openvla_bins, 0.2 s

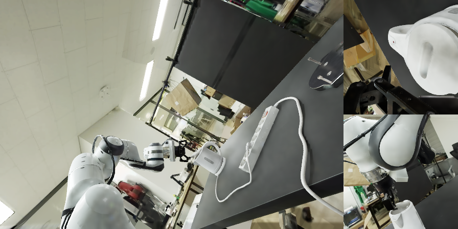R 155 254 1187, 99 -5 10, 6 98 -17, 88. Camera 315, -86 -48 13

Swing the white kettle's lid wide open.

123 114 131 129 129 138 255
